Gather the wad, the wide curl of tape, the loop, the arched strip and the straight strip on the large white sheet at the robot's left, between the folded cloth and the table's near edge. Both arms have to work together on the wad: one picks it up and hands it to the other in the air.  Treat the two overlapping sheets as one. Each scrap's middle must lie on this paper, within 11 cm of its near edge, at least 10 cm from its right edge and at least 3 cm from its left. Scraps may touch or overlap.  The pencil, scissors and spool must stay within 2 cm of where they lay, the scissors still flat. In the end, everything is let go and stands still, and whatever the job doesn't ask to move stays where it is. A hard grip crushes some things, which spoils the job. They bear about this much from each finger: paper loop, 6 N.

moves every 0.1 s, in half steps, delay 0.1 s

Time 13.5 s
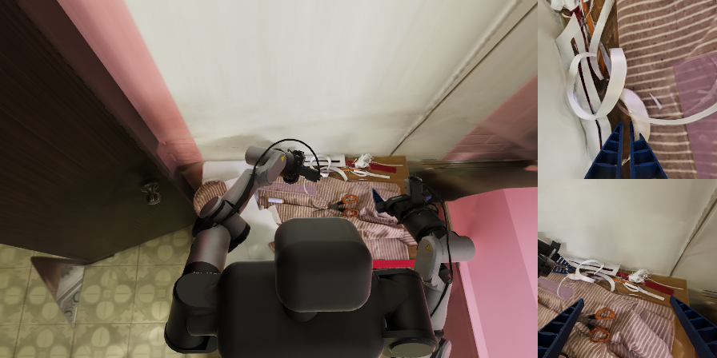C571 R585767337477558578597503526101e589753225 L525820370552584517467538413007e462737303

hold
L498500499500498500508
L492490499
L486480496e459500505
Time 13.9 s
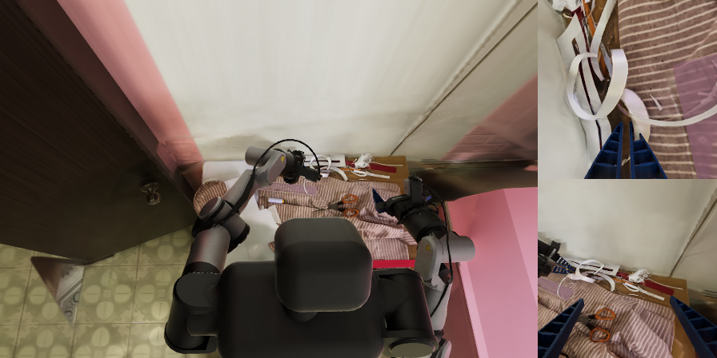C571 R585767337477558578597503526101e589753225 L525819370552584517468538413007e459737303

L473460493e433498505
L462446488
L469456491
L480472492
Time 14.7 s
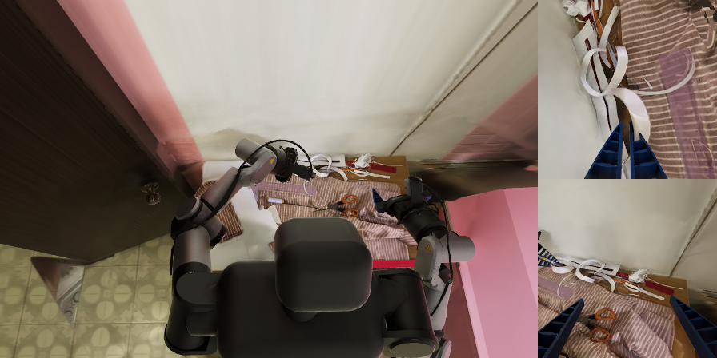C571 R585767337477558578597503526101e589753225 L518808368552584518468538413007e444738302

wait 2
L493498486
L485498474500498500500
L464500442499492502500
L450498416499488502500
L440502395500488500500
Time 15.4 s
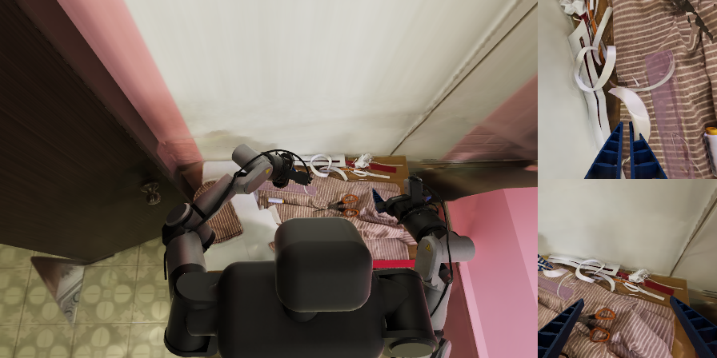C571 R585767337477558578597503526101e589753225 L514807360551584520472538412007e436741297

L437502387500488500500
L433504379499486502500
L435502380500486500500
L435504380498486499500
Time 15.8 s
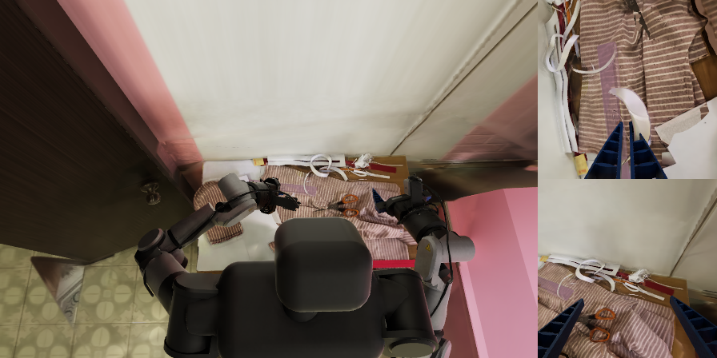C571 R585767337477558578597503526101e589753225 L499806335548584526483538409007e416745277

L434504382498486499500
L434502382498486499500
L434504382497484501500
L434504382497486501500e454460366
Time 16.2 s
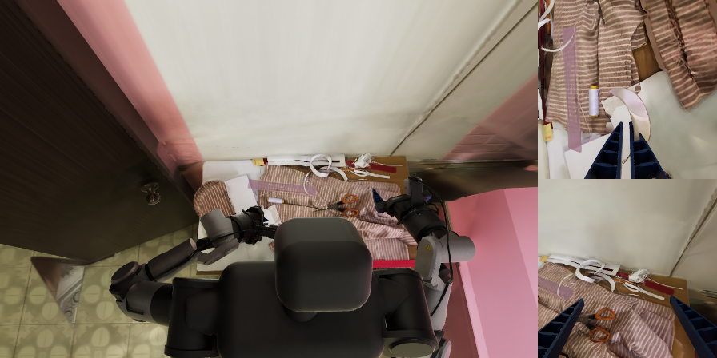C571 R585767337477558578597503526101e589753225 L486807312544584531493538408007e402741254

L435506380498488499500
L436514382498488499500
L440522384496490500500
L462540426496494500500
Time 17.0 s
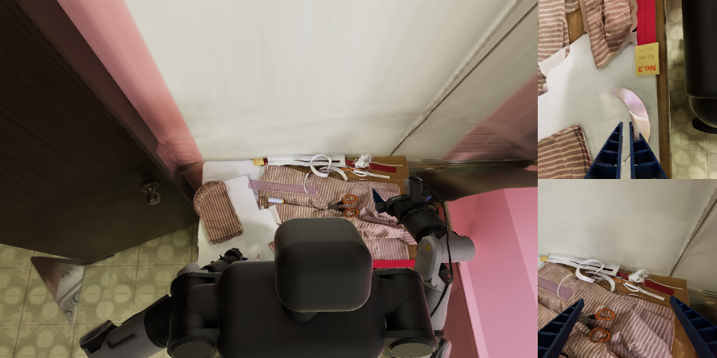C571 R585767337477558578597503526101e589753225 L471818286542584534500538407007e397730223

L501504498
hold
hold
hold
L502500501500500500524
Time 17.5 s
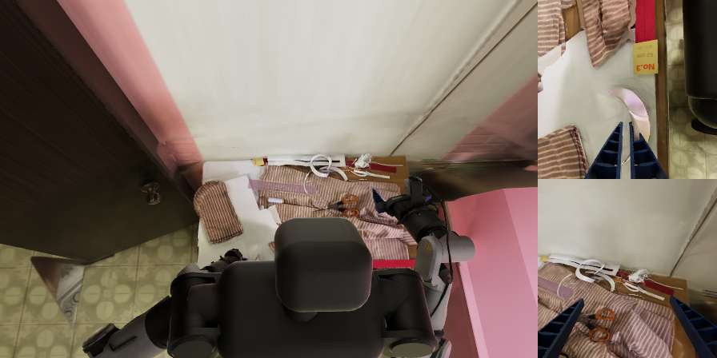C571 R585767337477558578597503526101e589753225 L471818285542584534501538407007e399731222

L500500500500500500524
L500500500500500500514
hold
hold
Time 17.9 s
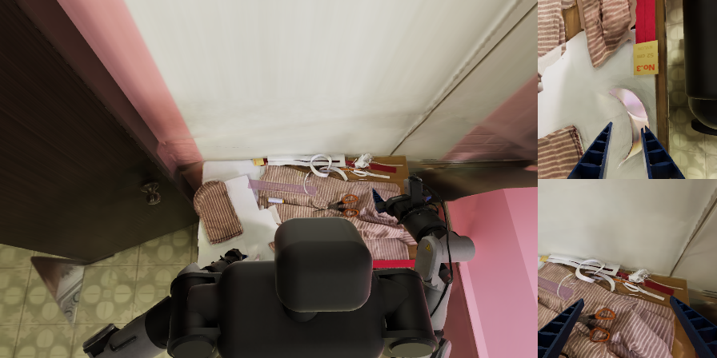C571 R585767337477558578597503526101e589754225 L471818285542584534501538407030e398730222

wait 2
R491508505498502499487 L493486495
R480516511496502498487 L488472488
R453534524494504500492e496510520 L468444500500490496500
R436550534490506498500e491516533 L453422515498482488500
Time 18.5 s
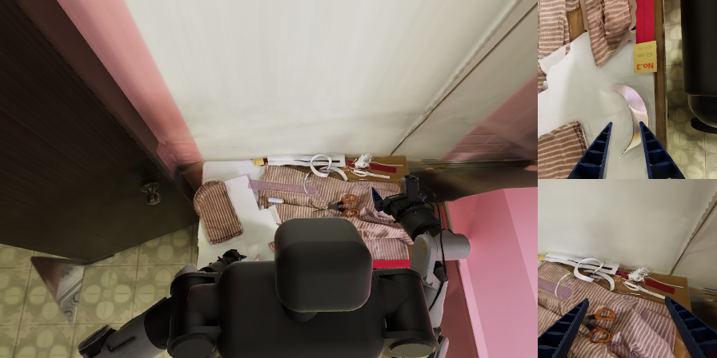C571 R583771340481561577598502522089e586756229 L468812285542583536504537407030e396725222

R413564542486504496500 L448430563500468480500
R404570549486506498500 L451448603497454475500e485476515
R396570552485506500500e459528572 L450452624499448471500e495504517
R397570550485506500500e469518574 L453450628502448470500
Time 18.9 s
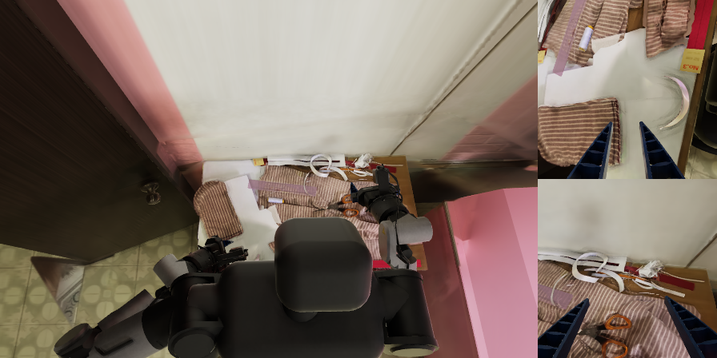C571 R566786349488569571599502515089e579760239 L459800302544576547538531413030e391717224

R401572550484506496500 L451450627501450472500
R399574549484506496500 L453450628499448471500
R406564548487506499500e502496590 L453450630500448470500
R418558542487506499500e562474610 L455448629502448470500
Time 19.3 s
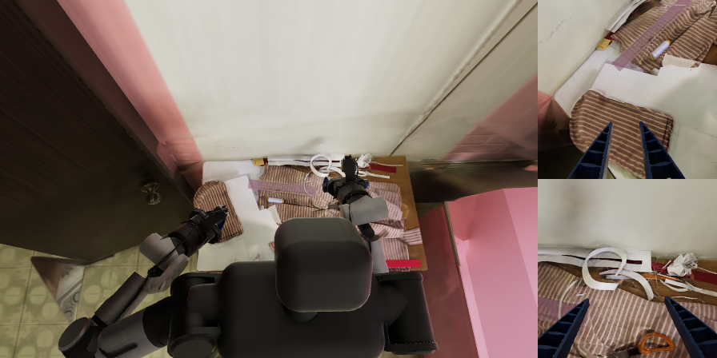C571 R550799357493576564600502508089e572763252 L450791324540569560570519431030e392722229

R456538532493500491500 L457452619501452472500
R471522523497498492500 L462452612502456475500
R485510511 L473466580501470481500
R496502505 L487476553501482487500
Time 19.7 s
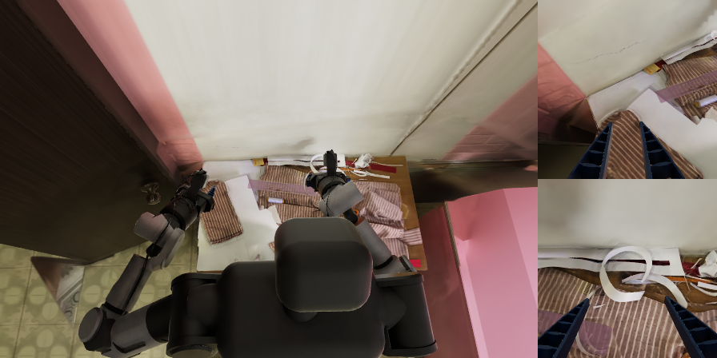C571 R540807362496580560600500506089e579759267 L441782348530562572591503460030e396734237

Re522490516 L493492523498490495500
Re522490514 L498494510
hold
hold
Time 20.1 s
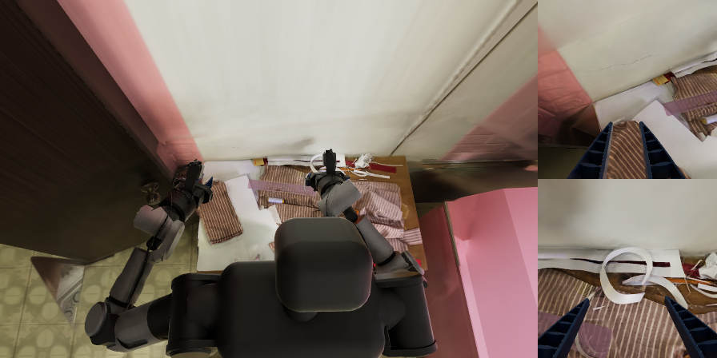C571 R540807362497580560600499507089e581758269 L440781351528562573593500463030e397736240

hold
hold
R498506504502506501500
R497512507506512500500
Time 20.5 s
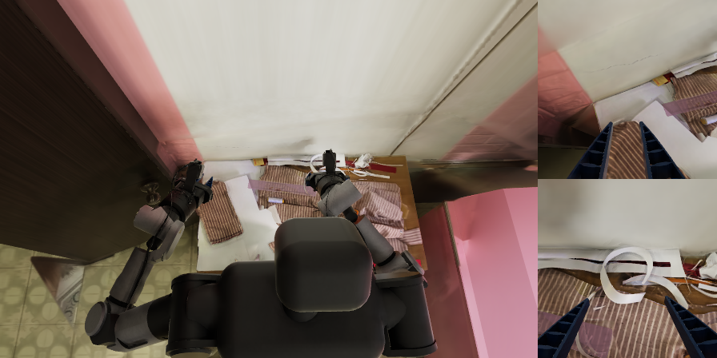C571 R540807363497579561600500504089e582756272 L440781351528562573593500464030e397736240

R496534524507514499500e540458566
R501552544507512494500
R501548544504506495500
R504536538
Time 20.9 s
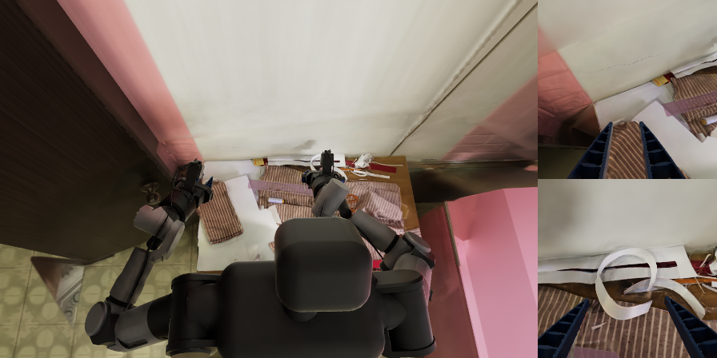C571 R540816369503577564600500495089e585751281 L440781351528562573593500464030e397736240

R504528528
R500522520
R501510509502500501495
R499502502502500501495
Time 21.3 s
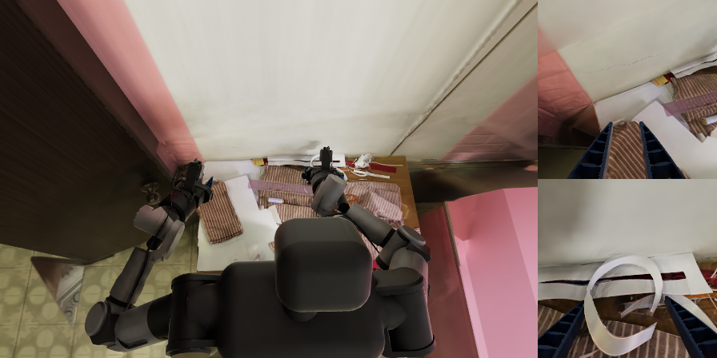C571 R540820373503577564600500495087e582751284 L440781351528562573593500464030e397736240

R500500500500500500495
R502500501500502500495
R502500501500502500495
R500500500500500500495
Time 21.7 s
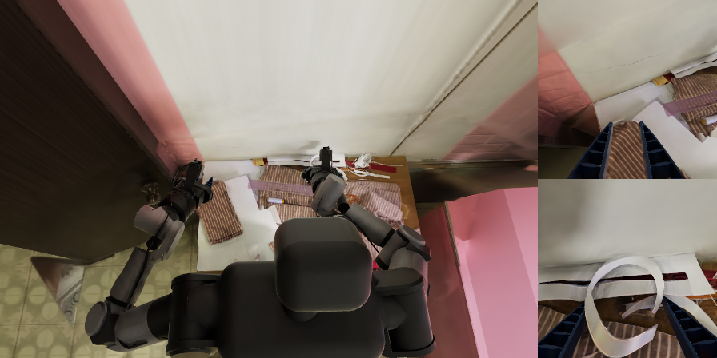C571 R540821373503577564600500495080e582751284 L440781351528562573593500464030e397736240

R500500500500500500495
R500500500500500500495
R500500500500500500495
R500500500500500500495
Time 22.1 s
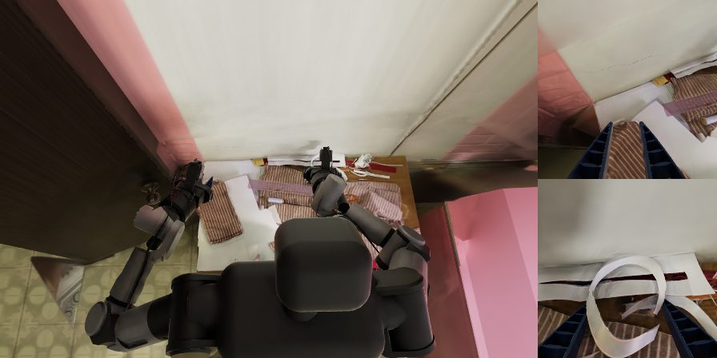C571 R540821373503577564600500495074e582751284 L440781351528562573593500464030e397736240

R500500500500500500495
hold
hold
hold
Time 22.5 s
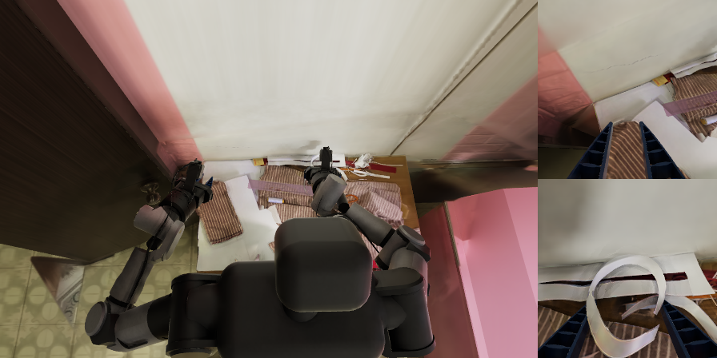C571 R540821373503577564600500495071e582751284 L440781351528562573593500464030e397736240

R500488500
R501474498
R499450497
R499432497e504506486
R498440499e494512482
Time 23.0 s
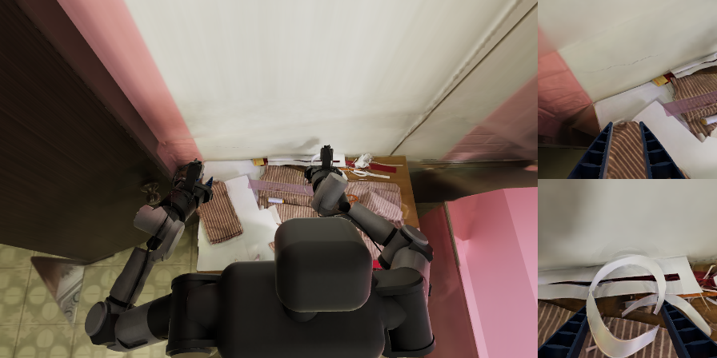C571 R540811373504577564600499496071e584750284 L440781351528562573593500464030e397736240

R497462497
R502484496
R500494500
hold
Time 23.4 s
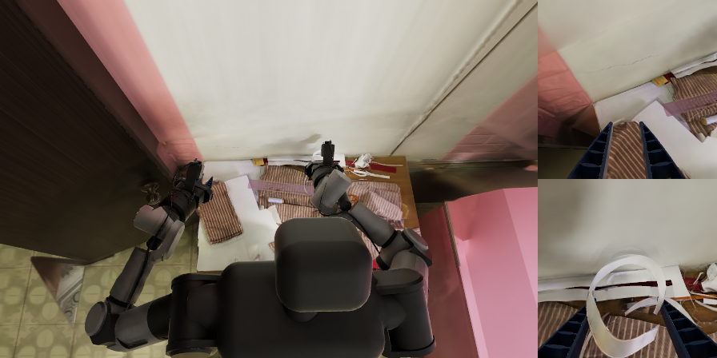C571 R540807372503577564600500495071e584751282 L440781351528562573593500464030e397736240

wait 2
R489498489500494500500
R479494478502488501500
R449490451502470501500
R428484429502458501500e521512461
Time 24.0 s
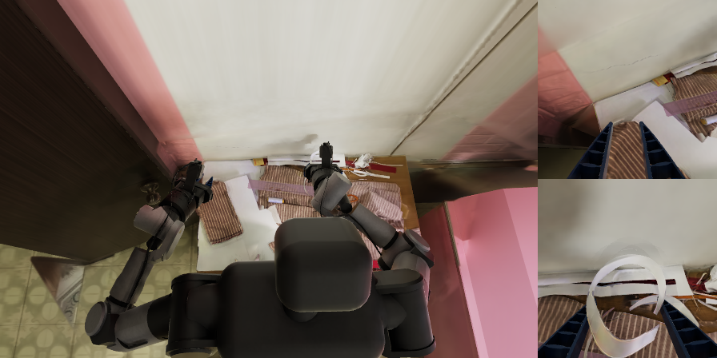C571 R535805368496576565600500506071e586751280 L440781351528562573593500464030e397736240

R411482413501450503500e522512457
R403486405502446505500
R400490402502444505500
R403494401501444503500
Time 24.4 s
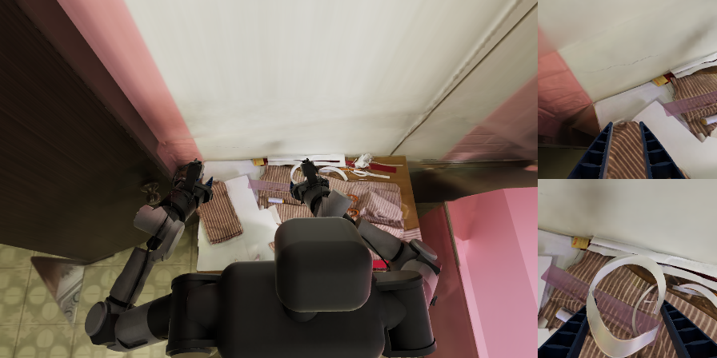C571 R515801350470574560590502543071e590752275 L440781351528562573593500464030e397736240

R400496402501442503500
R401498405503442503500
R401498405503444503500
R401500405503444503500e483502515
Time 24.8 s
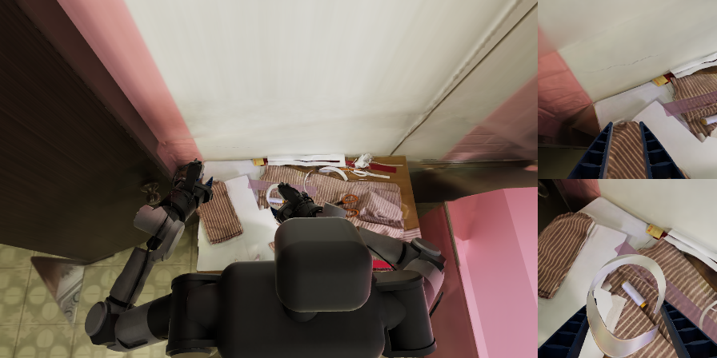C571 R497801333449573546569502572071e592751276 L440781351528562573593500464030e397736240

R401498405503444503500e473504519
R399498404503446503500
R400498406503448503500
R398498406503450503500
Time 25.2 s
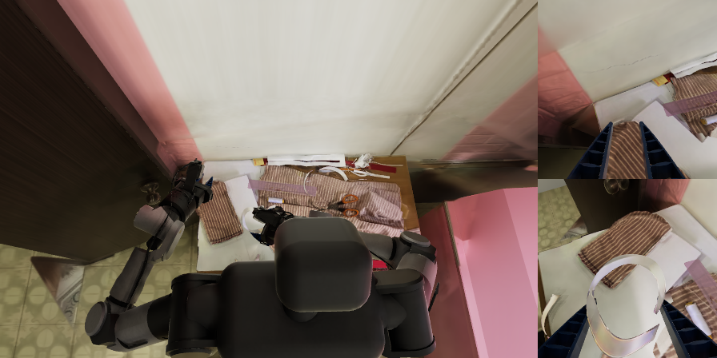C571 R474801310432571520530501595071e584751281 L440781351528562573593500464030e397736240

R400500406503456503500
R399498404501460503500
R420534421502472501500e427520493
R438570442502480501500e441524475
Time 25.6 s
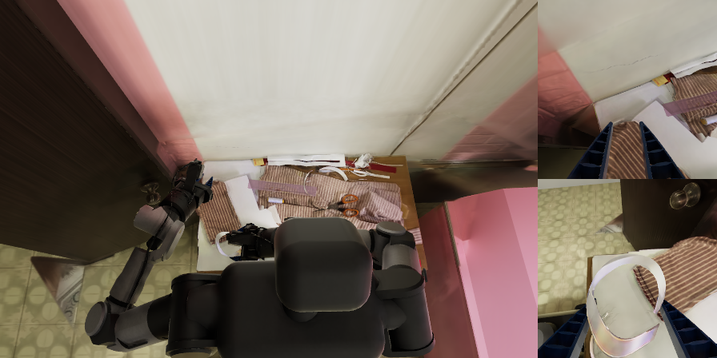C571 R455802293428569503503499600071e572752286 L440781351528562573593500464030e397736240

R473586467498492499500
R491574485
R502556496
R502538496
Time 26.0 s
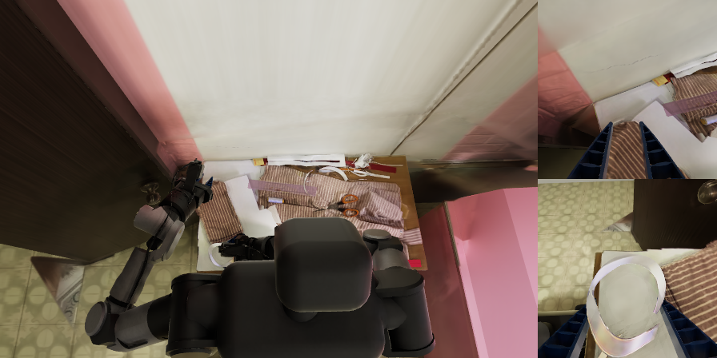C571 R452817289428569500499500600071e566755282 L440781351528562573593500464030e397736240

R499516497
R500506496
R498500495
R497500497
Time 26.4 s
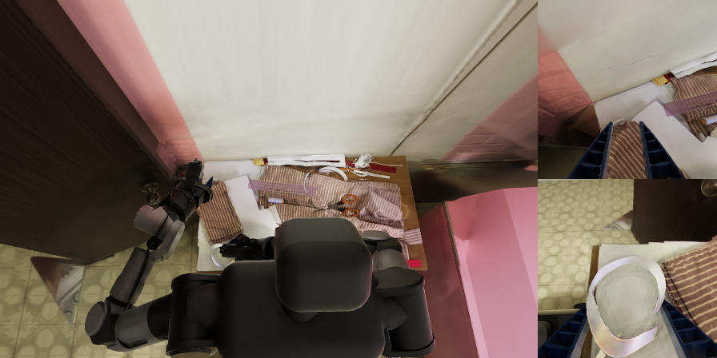C571 R452819289428569500499500600071e566756282 L440781351528562573593500464030e397736240

R497500497
hold
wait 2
R500500500500500500515
R500500500500500500515
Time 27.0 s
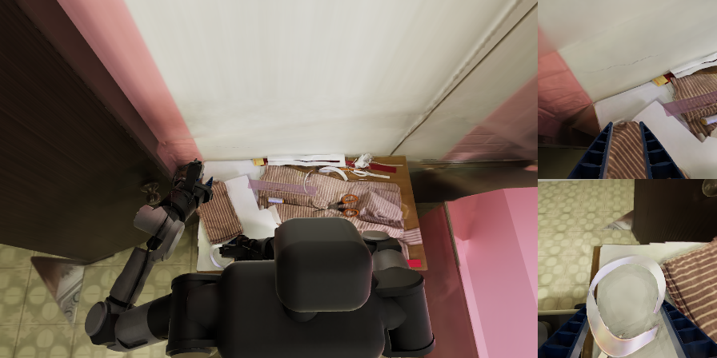C571 R452819289428569500499500600076e566756282 L440781351528562573593500464030e397736240

R500500500500500500509
hold
hold
hold
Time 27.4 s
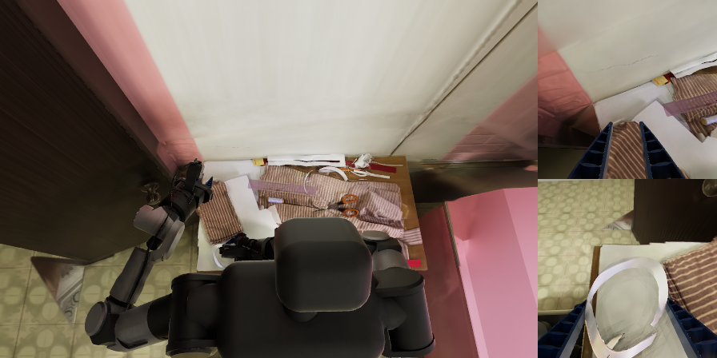C571 R452819289428569500499500600085e566756282 L440781351528562573593500464030e397736240

R511490500
R522478500
R552454504
R575432507
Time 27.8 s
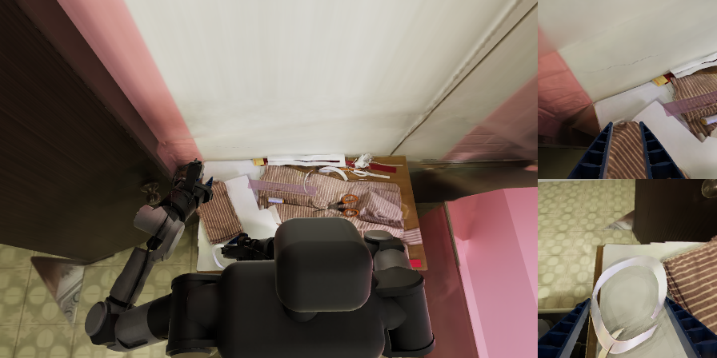C571 R456815288428569499499500600085e572754283 L440781351528562573593500464030e397736240

R595436533501502492460
R604448558502504484460
R606460583504508480460
R606468589504508480465e559446529
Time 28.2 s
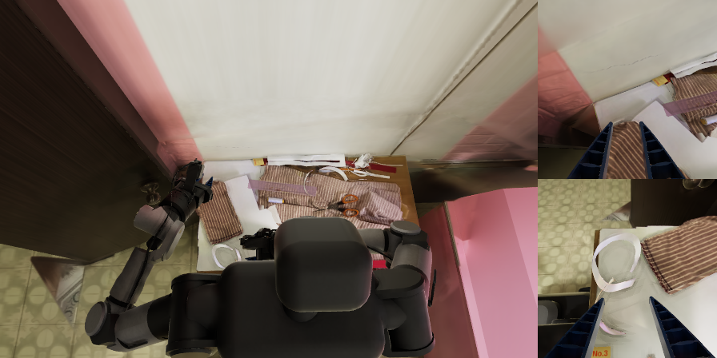C571 R474805295434575500501501600047e585747287 L440781351528562573593500464030e397736240

R608474590505508478477e556446521
R608478588505508478491
R612484584504506480500
R617488583504506480500
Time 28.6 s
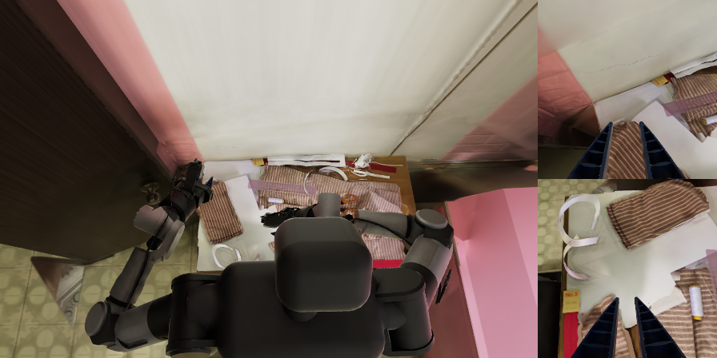C571 R499801313447585504506499600018e598734292 L440781351528562573593500464030e397736240

R620494580504508480500
R621494579505508483500e547456487
R623496575503508482500e542462483
R624498571501510481500
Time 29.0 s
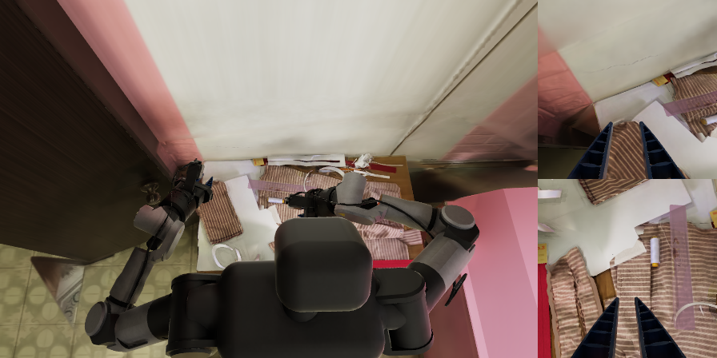C571 R523800327459591507509496600018e607724292 L440781351528562573593500464030e397736240

R622498570503508482500
R623498573503508482500
R624500571501508481500
R624502571503508482500
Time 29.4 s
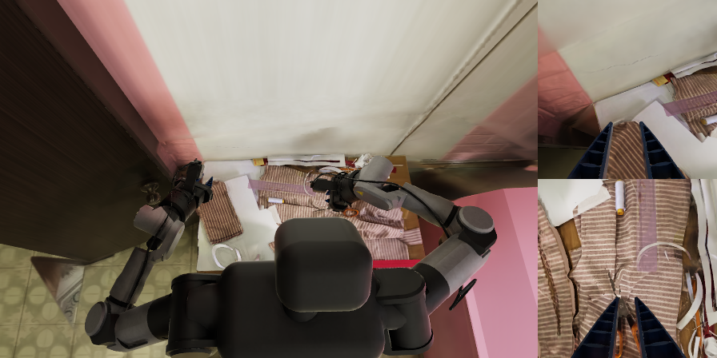C571 R548801341471595510513494599018e612718290 L440781351528562573593500464030e397736240

R622510572503508482500e503498497
R620516570501508481500e495508502
R614530565501508483500
R613538562502508484500
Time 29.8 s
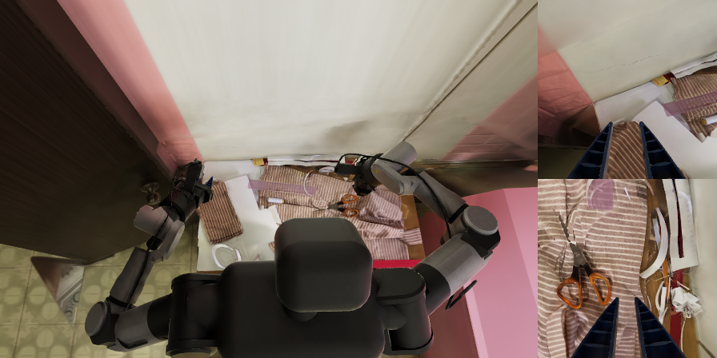C571 R570804353483598512515491598018e612717291 L440781351528562573593500464030e397736240

R604540558502508486500
R594542554502506486500
R564530540500506489500
R539516525500504494500
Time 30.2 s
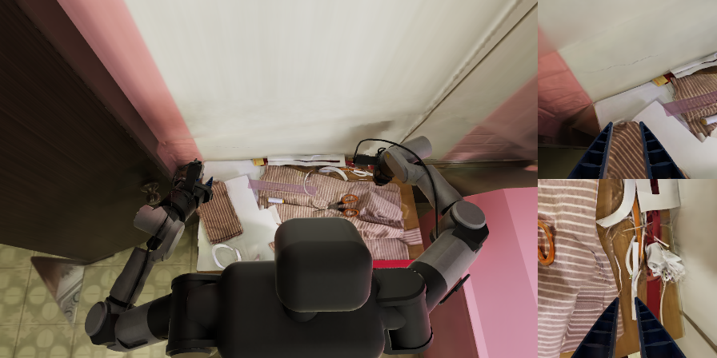C571 R591813364494599513519488598018e607720294 L440781351528562573593500464030e397736240

R516504513
R507500505
hold
hold
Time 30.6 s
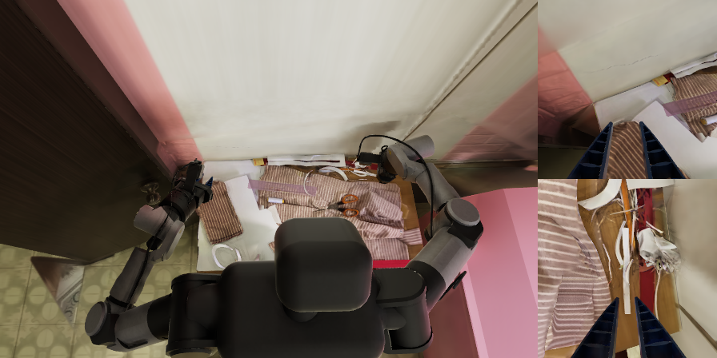C571 R593814366496599513519488597018e605721296 L440781351528562573593500464030e397736240

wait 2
R498510506
R497520507
R496538509
R497552512
R498546506
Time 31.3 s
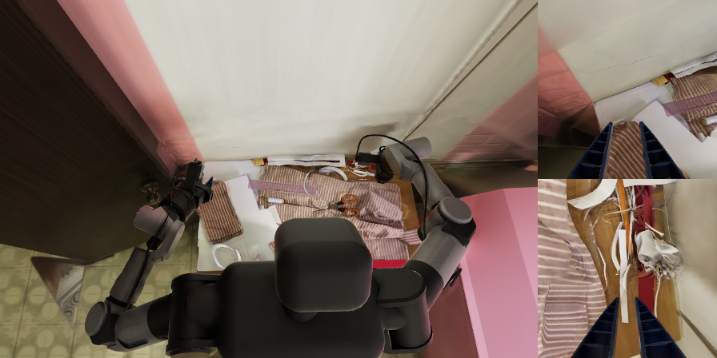C571 R593821368495599514518487598018e601724298 L440781351528562573593500464030e397736240

R499532502
R502518501
R498512499
R500506500
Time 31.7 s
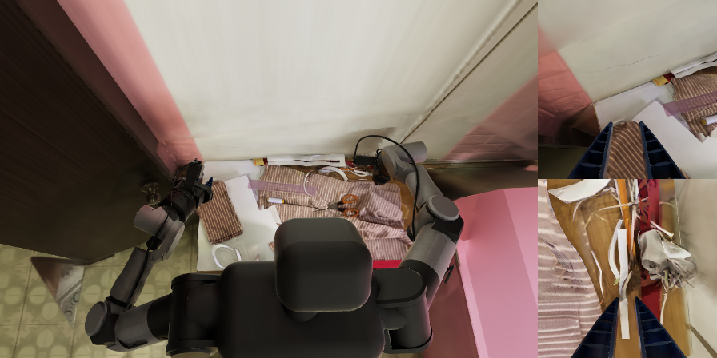C571 R593826368496599514519487597018e596727300 L440781351528562573593500464030e397736240

R500504500
R500502500500500500488
R498500499500500500488
R500500500500500500494
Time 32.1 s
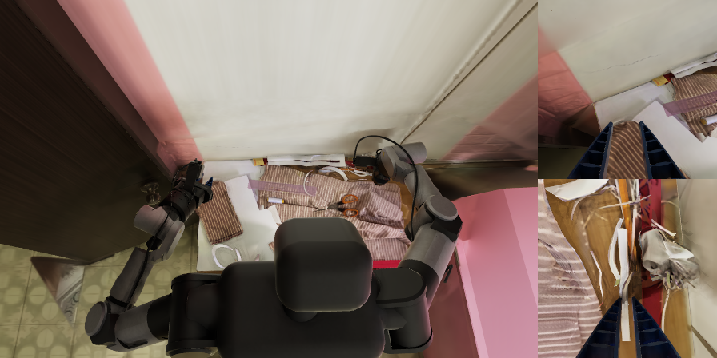C571 R593826368496599513519488597007e596727300 L440781351528562573593500464030e397736240

hold
hold
hold
R501488498
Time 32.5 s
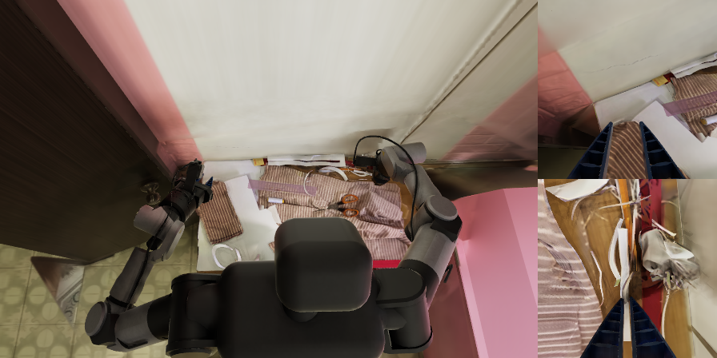C571 R593826368496599513518488597006e597727299 L440781351528562573593500464030e397736240

R501478498
R505458493
R505442489
R508450492
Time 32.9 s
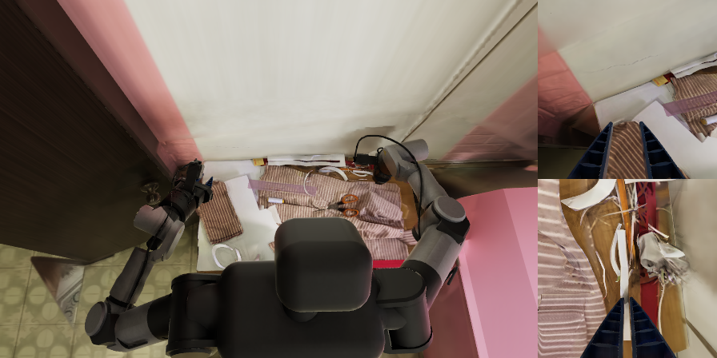C571 R592818367495599513519488597006e601724298 L440781351528562573593500464030e397736240

R506466496
R502484496
R501494498
hold
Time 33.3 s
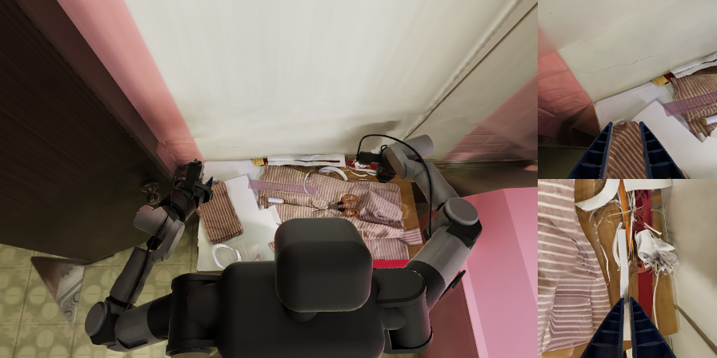C571 R593814367496599514518487597006e605721296 L440781351528562573593500464030e397736240

hold
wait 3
R488494493
R473488487
R441476469498496504500
